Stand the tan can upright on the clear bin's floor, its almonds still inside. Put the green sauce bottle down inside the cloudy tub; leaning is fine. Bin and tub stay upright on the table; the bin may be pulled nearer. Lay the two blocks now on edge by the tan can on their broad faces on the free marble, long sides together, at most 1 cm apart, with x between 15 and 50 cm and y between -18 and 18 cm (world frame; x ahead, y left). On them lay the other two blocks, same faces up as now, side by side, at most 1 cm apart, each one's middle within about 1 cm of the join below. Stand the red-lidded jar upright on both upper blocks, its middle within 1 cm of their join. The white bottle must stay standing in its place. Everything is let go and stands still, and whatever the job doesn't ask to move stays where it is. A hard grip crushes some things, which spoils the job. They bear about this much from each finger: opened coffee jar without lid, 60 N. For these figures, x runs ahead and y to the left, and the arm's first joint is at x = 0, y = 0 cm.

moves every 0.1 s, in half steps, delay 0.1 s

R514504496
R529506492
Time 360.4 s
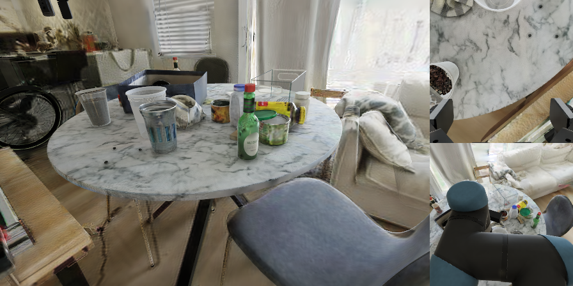C527 R404486397502600501516501401085

R568516480500498500491
R600524469500496500491
R642534455500496500487
R673542446499494503487
R694546440499494503487
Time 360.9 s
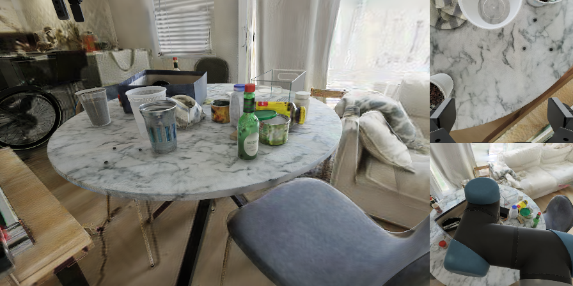C527 R415488393502600501517501401079

R707550434499494503492
R714552431499494503489
R716554430500494500492
R718554430500494500492
R720554431500492500494
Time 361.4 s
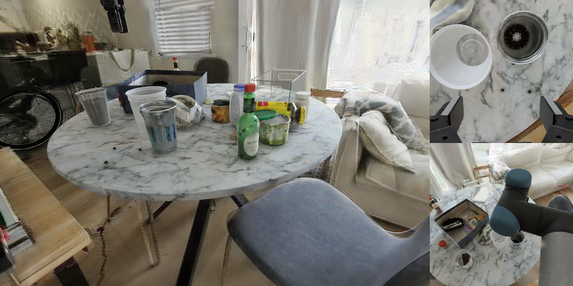C527 R446495384501600500520500402067

R720554431501492502500
R720556431499492503500
R720556431499494503500
R719556431499494503500
R705554435499494503500
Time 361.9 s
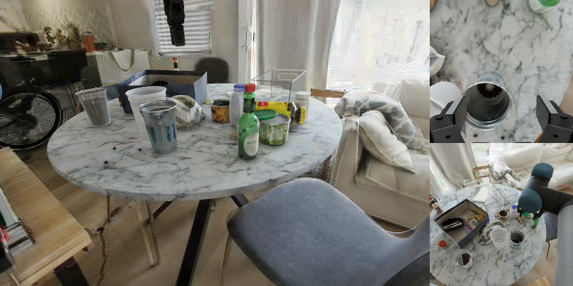C527 R479503374500600500524500403062

R689550439498494501500
R652542449
R620534460
R577524472
R547516482
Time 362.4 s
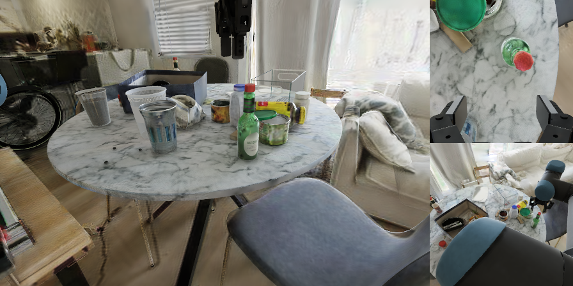C527 R505509366500600500526500403062

R524510490
R511506495
R505506496
R501504497
R501504497
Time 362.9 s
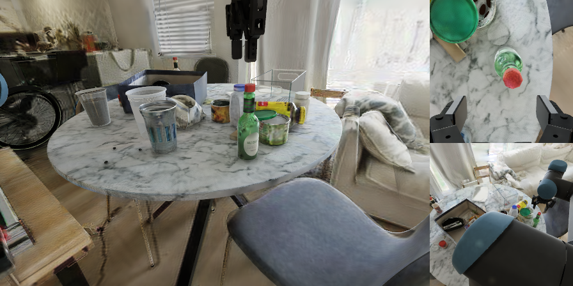C527 R510510365500600500526500404062

hold
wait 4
R502510499
R505522496
R512550493
R515574489
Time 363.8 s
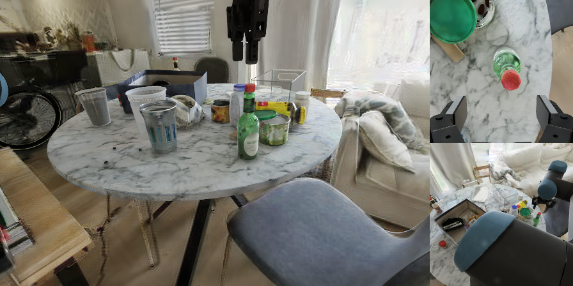C527 R510511364500600499526499404062

R517592489
R517602489
R511592491
R507578495
R501558497
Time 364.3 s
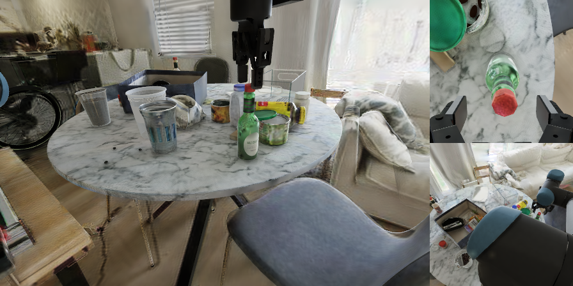C527 R513524363500600499526499404062

R499542498
R497528499
R498518501
R498512501
R498508501
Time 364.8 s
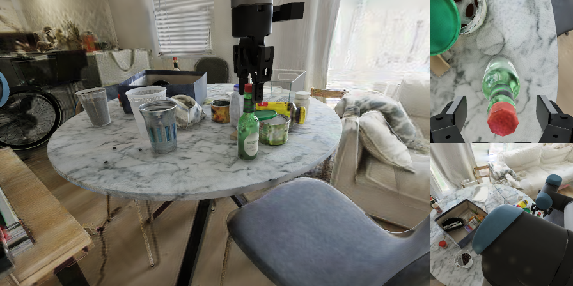C527 R513529362500600499526499404062

R498506501
R498504501
R498504501
hold
hold
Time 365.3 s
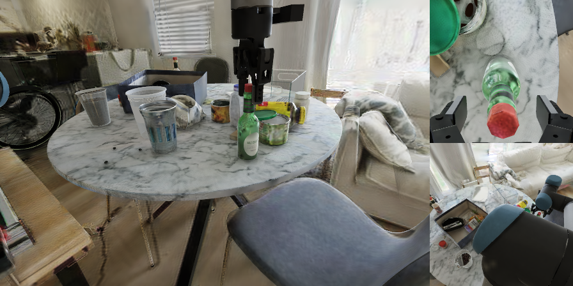C527 R513530362500600499526499404062

hold
hold
hold
R500498500500500500460
R500498500500500500460
R500498500500500500460
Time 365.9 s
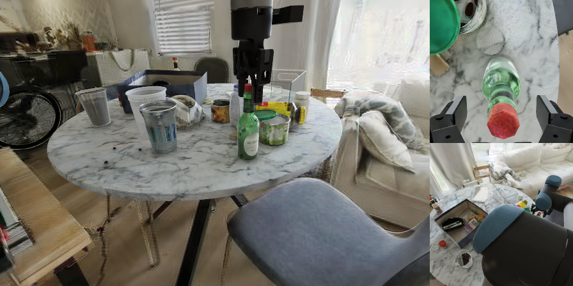C527 R513530362500600499526500404062

hold
R500498500500500500460
R500498500500500500461
R500496500500500500476
R500496500500500500477
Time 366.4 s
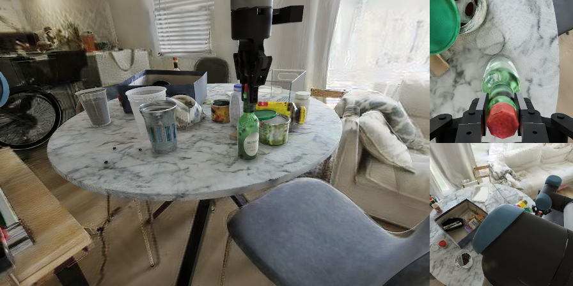C527 R513530362500600499526500404023

R500490500500500500477
R500482500
R497458503
R493432505
R475398517
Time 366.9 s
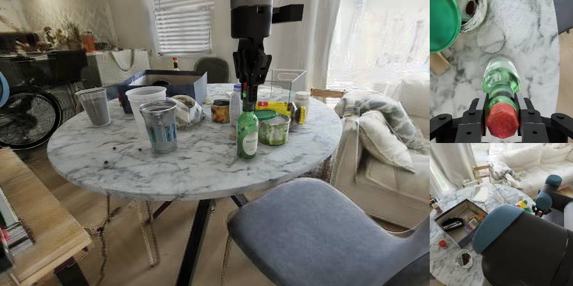C527 R512529362499600500526500404023

R458370529
R431348547
R406334561
R385332572
R371334581
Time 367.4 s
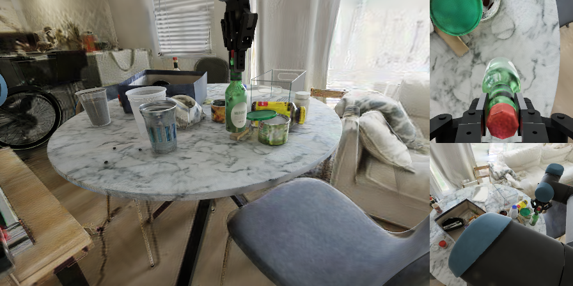C527 R505511367499600499526500404023

R355358589
R341382598
R328418606
R315446613
R308470616
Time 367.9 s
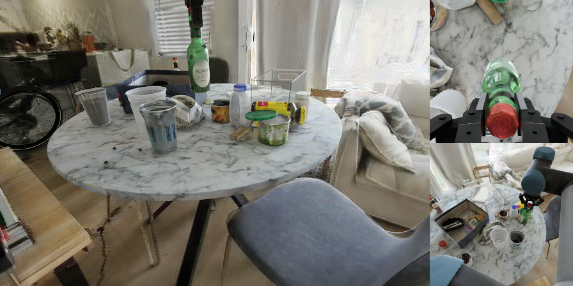C527 R483491381499600499526500404023

R303486618
R316500610
R328508601
R364514579
R396516562
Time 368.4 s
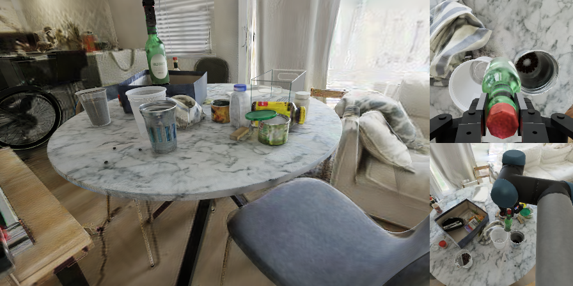C527 R456489398499600499526500404023

R432512540
R460508523
R479504511
R490500507
R494500502
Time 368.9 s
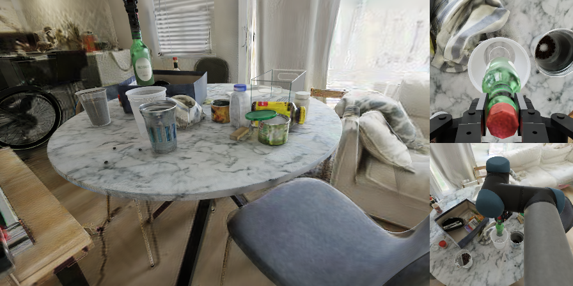C527 R445491404499600499526499404023

hold
hold
R504498498
R504498498
R504498498
R504498498
R504500498
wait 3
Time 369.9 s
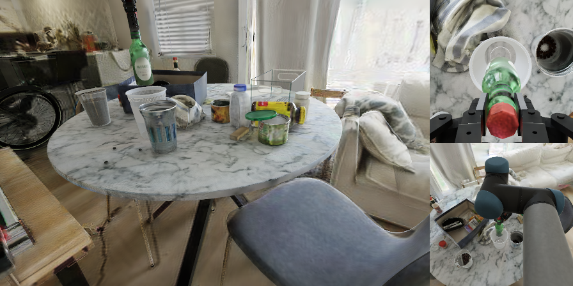C527 R445491404500600499526499404023

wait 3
R498506501
R498512501
R498530501
R496548502
R494578502
R494602502
R494626502
R494644502
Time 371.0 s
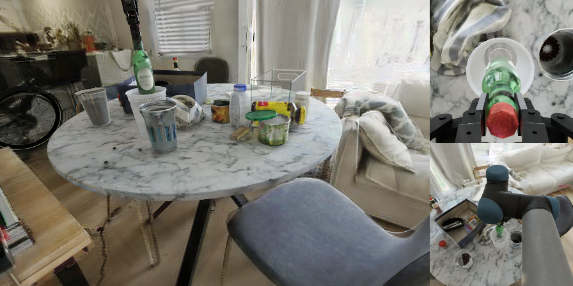C527 R445499405500600499526499404023

R494648500
R494648500
R494628500
R494608500
R494580500
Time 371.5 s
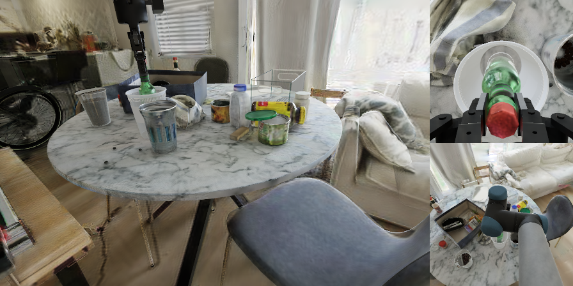C527 R445520405500600499526499404023

R494558500
R496538500
R496522500
R496514502
R496508502
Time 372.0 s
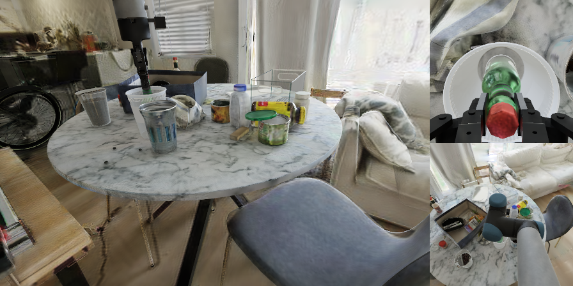C527 R444528405500600499526499404023

R496506502
R496504500
R496504500
R496502500
hold
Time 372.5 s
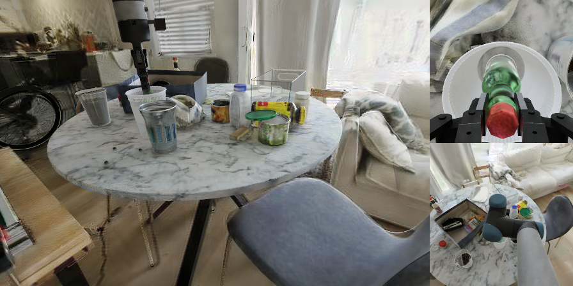C527 R444529405500600499526499404023

hold
hold
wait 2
R503498501500500500529
R503498501500500500529
R503498501500500500529
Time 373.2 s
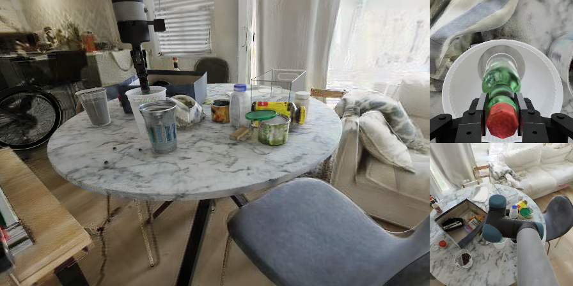C527 R444529405500600499526499404023

R503496501500500500529
R502486499500500500529
R500476500500500500514
R503454503499502498505
R506432504499502498505
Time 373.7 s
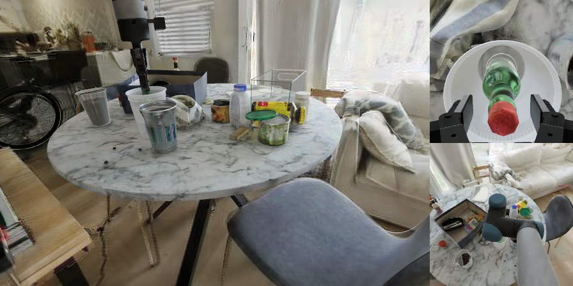C527 R444528405500600499526499404052

R528428521500510494516
R547428534498516490516
R585456562497528484525
R616482585497538477522
R645514606496548471524
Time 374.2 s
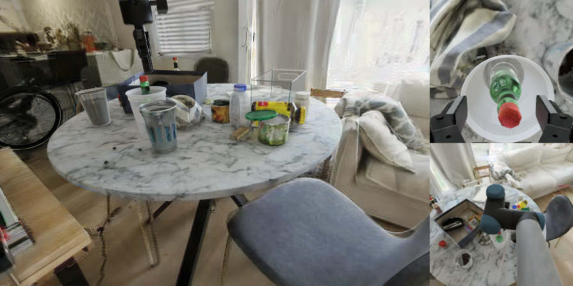C527 R450518409504600498520498402065

R664536620497554467517
R675550630498556464512
R681558634500558463506
R669558628502554464500
R659556619503552466500
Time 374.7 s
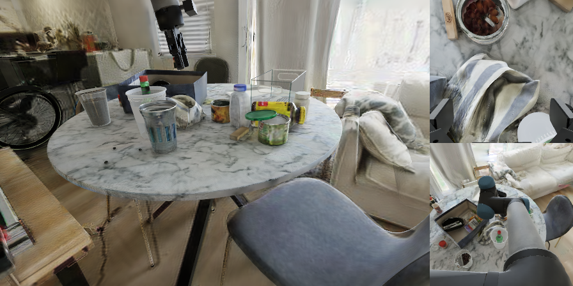C527 R474522426520598494492495400085

R627546596504542472500
R599538575504532479500
R564528549503522486500
R538520529501512493500
R521514515500506496500
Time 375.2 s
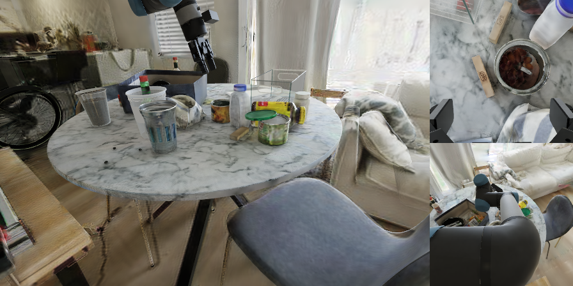C527 R492528440531594490472499404085

R510510509
R506510504
R503508501
R501508502
R500506500
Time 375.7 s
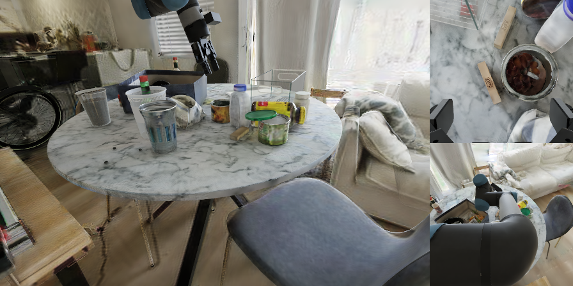C527 R494529441533594489470500405085

hold
hold
hold
hold
R504500498500510500460
R508500499500520500460
